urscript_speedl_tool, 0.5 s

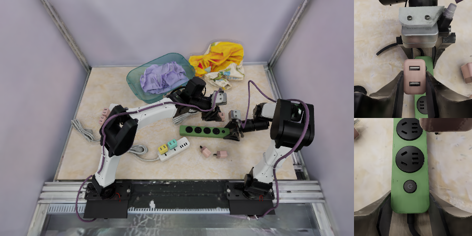R 216 838 384, -89 45 6, 8 2 100, 46. L 170 711 410, 92 39 -8, -9 0 -100, 26. Camera 857, -3 87 49, 100 3 0

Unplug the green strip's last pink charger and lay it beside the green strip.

speedl(in_tool([0.000, 0.002, 0.000, 0.00, 0.01, -0.02]), a=5) # right
rq_move(250) # right
speedl(in_tool([-0.002, -0.001, 0.001, 0.00, -0.02, -0.01]), a=5) # left
rq_move(255) # left
